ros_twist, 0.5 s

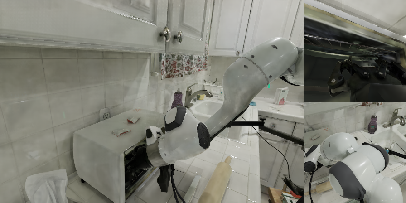R 745 81 64, 80 -6 -59, -3 99 -15, 88. Camera 484 503 471, 31 -90 -29, -94 -34 4

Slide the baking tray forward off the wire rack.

twist: {linear: {x: -0.006, y: -0.023, z: 0.003}, angular: {x: 0.00, y: -0.03, z: -0.01}}
gripper: {position: 0.088}
